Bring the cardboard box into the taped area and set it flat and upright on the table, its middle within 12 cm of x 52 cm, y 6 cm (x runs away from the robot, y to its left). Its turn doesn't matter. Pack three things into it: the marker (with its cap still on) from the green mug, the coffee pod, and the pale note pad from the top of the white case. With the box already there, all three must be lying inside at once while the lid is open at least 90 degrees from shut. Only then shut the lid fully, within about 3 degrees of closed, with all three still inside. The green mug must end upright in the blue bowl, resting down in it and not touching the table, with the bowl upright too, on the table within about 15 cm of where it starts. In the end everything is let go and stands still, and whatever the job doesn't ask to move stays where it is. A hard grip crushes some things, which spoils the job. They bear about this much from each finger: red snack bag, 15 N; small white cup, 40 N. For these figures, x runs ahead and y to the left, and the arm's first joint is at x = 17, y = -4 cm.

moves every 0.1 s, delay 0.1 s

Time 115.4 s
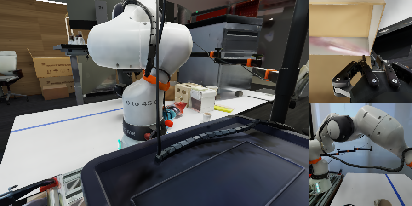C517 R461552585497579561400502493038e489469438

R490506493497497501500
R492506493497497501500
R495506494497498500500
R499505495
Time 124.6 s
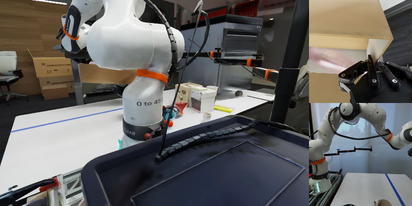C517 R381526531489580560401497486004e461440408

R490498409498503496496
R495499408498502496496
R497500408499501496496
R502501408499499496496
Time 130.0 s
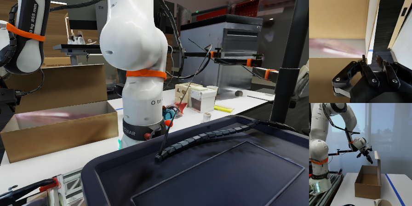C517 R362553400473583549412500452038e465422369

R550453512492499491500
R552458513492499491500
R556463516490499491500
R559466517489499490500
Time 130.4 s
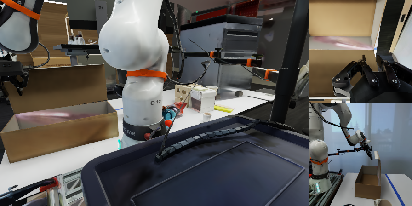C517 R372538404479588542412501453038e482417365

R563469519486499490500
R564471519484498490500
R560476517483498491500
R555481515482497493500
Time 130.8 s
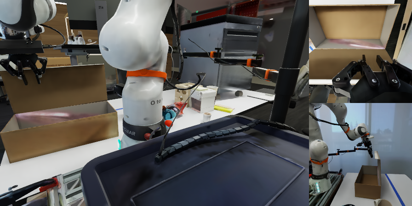C517 R388528414489595528411503454038e497415363

R545487509484497495500
R536491504486497496500
R523496497491497497500
R513498492494497498500
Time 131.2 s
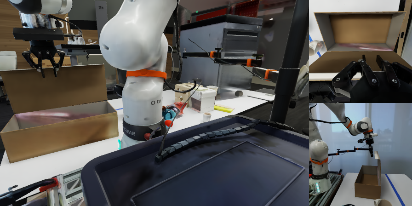C517 R399524419492598516411501453038e505415364

R507499489496497498500
R506500489496497499500
R506499490497497499500
R506499492497498499500
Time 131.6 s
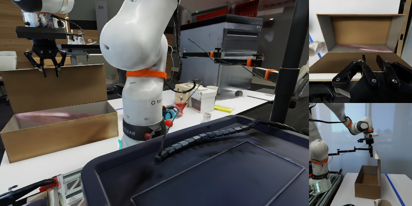C517 R399525418493599515412501453038e506416364

R506499493497498499500
R504499495
R503499497
R502500499
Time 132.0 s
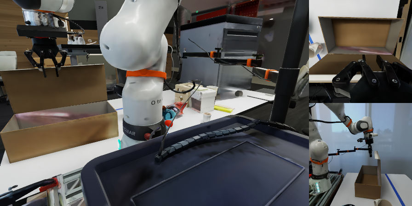C517 R401524417494599512413500451038e507416363

hold
hold
hold
hold
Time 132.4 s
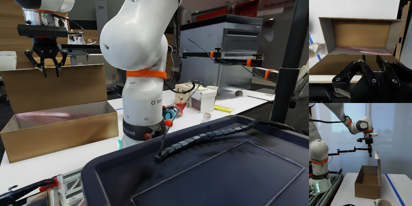C517 R401524417494599512413500451038e507416363

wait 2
R494500509
R489501518501501500500
R482499529
R476498538
R471499543
R469501546
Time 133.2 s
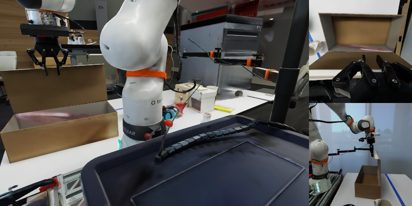C517 R399523422493599512413499451038e504416365

R471503543
R473505540
R477506534
R480506530
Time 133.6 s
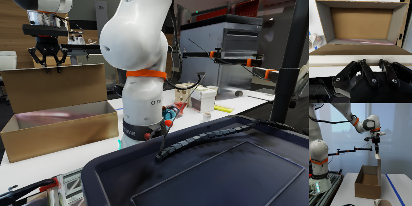C517 R393522432493599511413499451038e496415368

R484505523
R488504517
R490503513
R492503511
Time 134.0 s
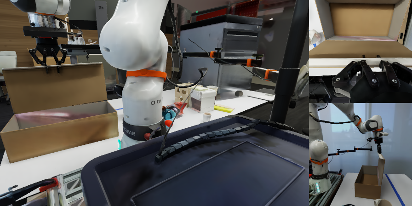C517 R391523436494599512413500451038e491416370

R493503510
R493503510
R493503508
R494503506
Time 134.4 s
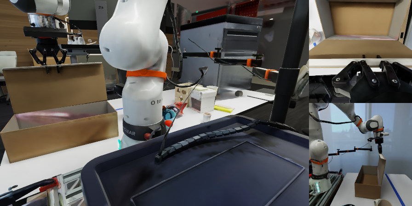C517 R390523437494599512413501451038e489416370

R495502503
R497501500
hold
R500499498
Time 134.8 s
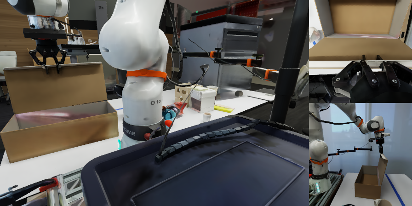C517 R389524439494599512413501451038e487416371

R501498498
R502499499
R502499499
R502499499
R502499499
R502499498
R502499498
R507499489
R512499479
R523499465500501501500
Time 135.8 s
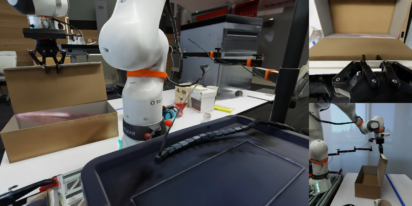C517 R389524438494599512413501451038e488416370

R533499456501503501500
R550499461503508501540
R564499471506514501540
R580500492509521501540
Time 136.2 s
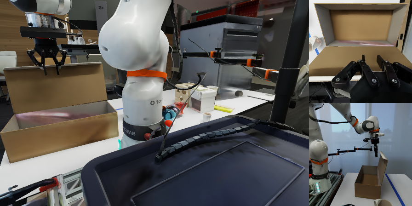C517 R398524427495599513410501456049e500416365

R590500509511527501540
R593501524512531501531
R592501532513532501522
R589501537514532499514
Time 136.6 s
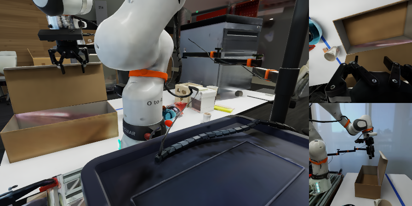C517 R421524431499597522402504479080e514417355

R586501540514532498505
R583502541515532497500
R582502542516531496500
R581503543517530495500
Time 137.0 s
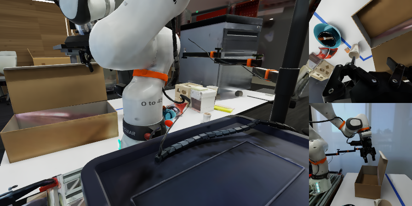C517 R447524444511594533401507512089e518420344

R580503544517529494500
R580504544517528493500
R579504545517528492500
R578507546516526491500
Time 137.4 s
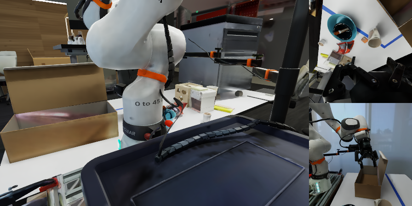C517 R476524459531584544412509546089e510420339

R577509547515525490500
R577511549514522490500
R577511552513520491500
R577513553512517492500
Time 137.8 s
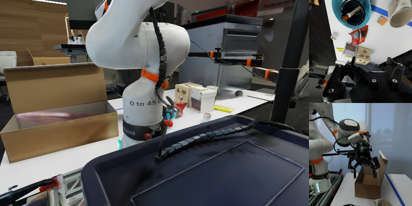C517 R498526469548574546424509565089e502417343

R578515553511515493500
R579518553510512495500
R582520552509510496500
R584523552508507497500
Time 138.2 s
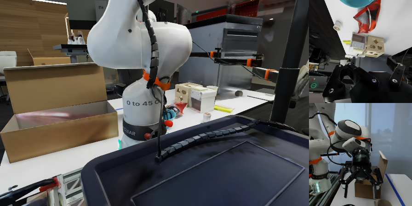C517 R522528480561565546436507576089e497415359

R584524551507505497500
R584527551507503498500
R583529552507502498500
R575531550505502498500
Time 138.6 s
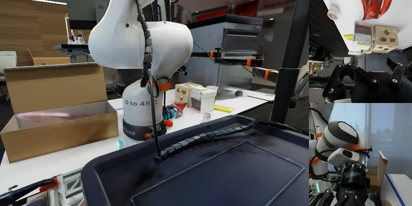C517 R547534491566559547440503580089e500417377

R567532548504501498500
R549529542503500499500
R537525537
R523517527
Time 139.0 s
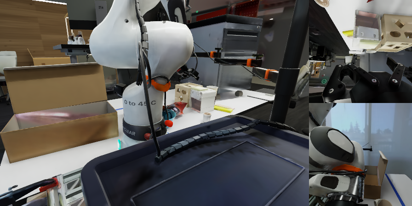C517 R565541501567557547442501582089e504422393

R514509520
R508503514
R506499511
R505498509
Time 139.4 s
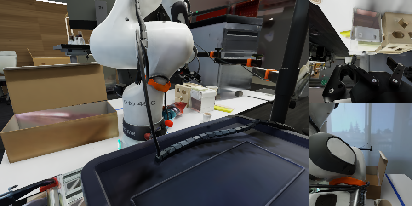C517 R568545505567557547442500582089e506425400

R505499507
R503501505
R501502503
R499501502
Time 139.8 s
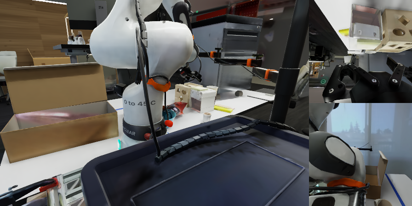C517 R570544506567556548442500581089e506426401

R498500501
R498499500
hold
hold
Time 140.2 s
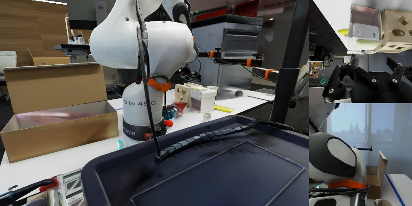C517 R569545507567556549441500581089e506426401

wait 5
R504503499500503499500
R507507499500505499500
R516517503500506499500
R524526509500507499500
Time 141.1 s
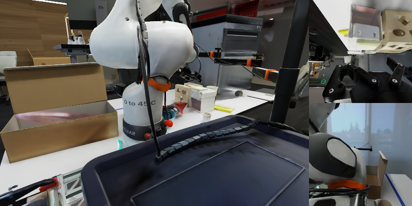C517 R570545507567556548442500582089e506427402

R523530511500506499500
R520531511500504499500
R514528508500503499500
R510523506
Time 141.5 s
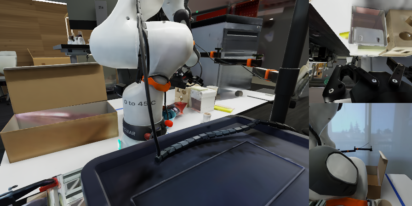C517 R574552508569557545446500584089e507431408

R508514505
R507507504
R506503504
R505501503
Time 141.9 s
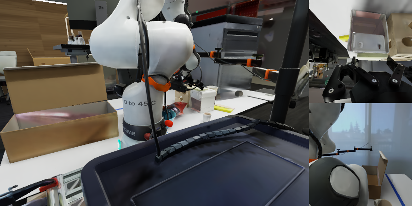C517 R575557509569557544446500584089e508433412

R505501502
R505501502
R504502502500501499479
R502503502500501499479
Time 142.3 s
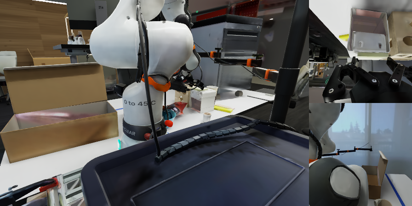C517 R576557509570556544447500585088e508434412

R501502501500500500482
R500502501500500500491
R494494496500500500491
R489486493500500500491
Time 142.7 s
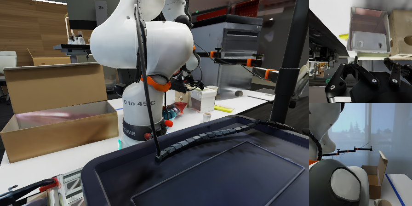C517 R577557510570556544447500585077e508434412

R485480490
R483474487
R486476486
R490480486
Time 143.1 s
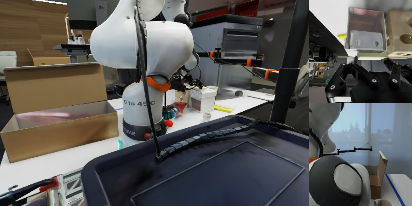C517 R574555510570556545446498584077e508433411

R493486486
R494490487
R494492488
R495492490
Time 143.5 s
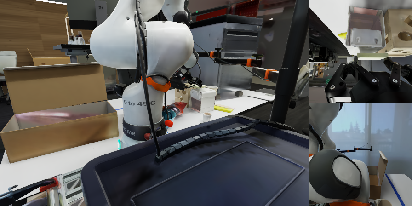C517 R573553509570556545447498584077e507431408

R495491491
R497492494
R499495496
R501498498
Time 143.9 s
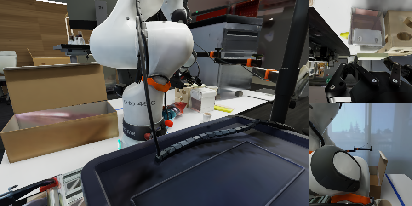C517 R572550507570556544447500585077e507429406

R502501499
R502502501
R501502502
R500502503
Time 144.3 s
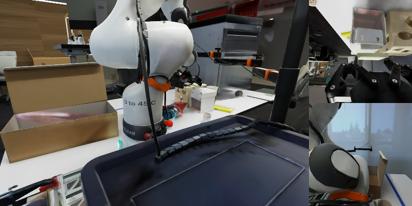C517 R572550506571556544447500585077e506429405

R500502503
R500502503
R501502502
R501502502
R501502502
R499490501
R497477501
R480462494
R464449486
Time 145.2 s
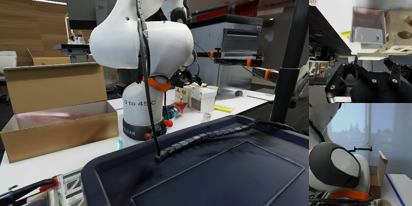C517 R572548507571556543448500585077e506428404

R441450473
R425456461
R415469452
R412478448
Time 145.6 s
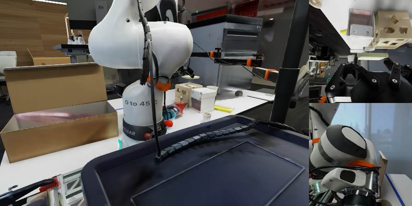C517 R556536504570556544447499585077e501421392

R414486446499499500490
R416489446498499500490
R419492447498497501490
R421493448498496502490
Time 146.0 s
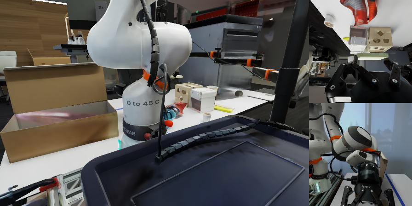C517 R525534490569558543447500585077e496417377

R424496447498494503490
R426497447498493504490
R427499446498491505490
R428501446497490505490
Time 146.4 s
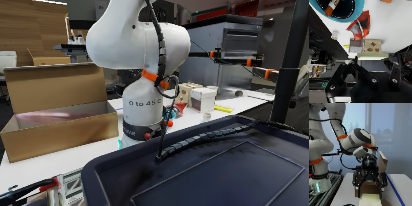C517 R502536477564563545442500582077e494415367

R429503446496489506490
R430505446496488507490
R430507447495488507490
R429509449495488508490
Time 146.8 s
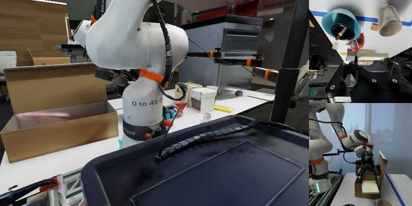C517 R476540459553570548433500574077e495415358

R427511451494488508490
R425513453493489509490
R424516455492489510490
R422519457492490510490
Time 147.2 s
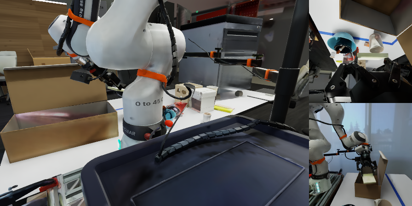C517 R456544445543577548426500567077e495415355

R419522460491491509490
R416525461489492509490
R413529462488493509490
R412533463488493508490
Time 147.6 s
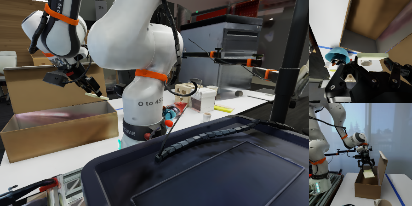C517 R434549432532584544420499560077e490415358

R413539464487494508490
R414545465487495508490
R424553469489497507490
R433560473490498506490
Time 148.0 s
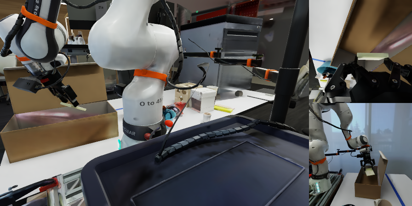C517 R409560419522591535415501552077e476418371

R450561482493499505490
R463560490495500504490
R475551496497501504490
R482542501499501504490
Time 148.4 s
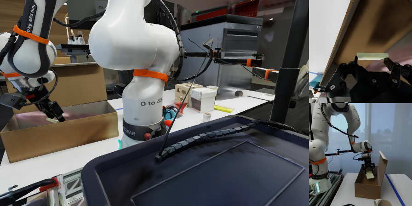C517 R400574414521593530414503551077e464424381

R486531502500501504490
R487524502501501504490
R488515501501501504490
R488508501501501504490
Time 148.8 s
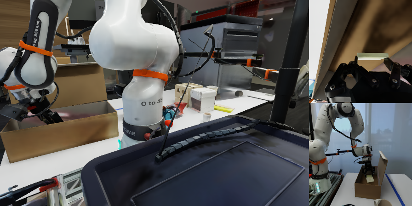C517 R399584414521593529414504551077e457430388

R489504501501501504490
R490501502501501504490
R491501502501501504514
R491501502501501504512
